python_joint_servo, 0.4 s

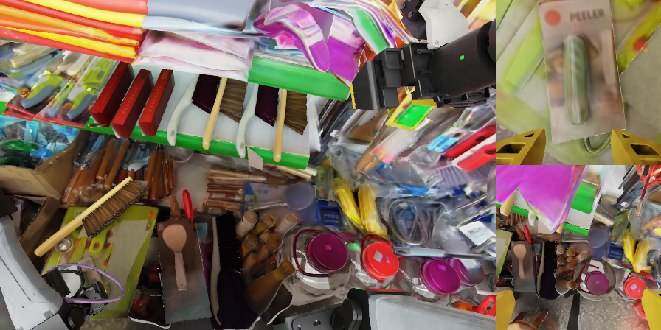R joints -13 76 98 -84 -7 -10, 270 -275 311, 48 1 -88, -2 -100 -3, 93. L joints 23 172 26 78 1 3, 190 307 -252, 36 13 -92, 34 -94 0, 45. Camera 49 16 537, 51 -23 -83, -22 -97 13
right.servo_j([-0.236, 1.331, 1.711, -1.465, -0.122, -0.177])
right.gripper.move(0.093)
left.servo_j([0.405, 2.994, 0.457, 1.353, 0.023, 0.059])
left.gripper.move(0.045)

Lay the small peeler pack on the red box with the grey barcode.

left.servo_j([0.399, 3.073, 0.541, 1.374, 0.022, 0.051])
left.gripper.move(0.046)
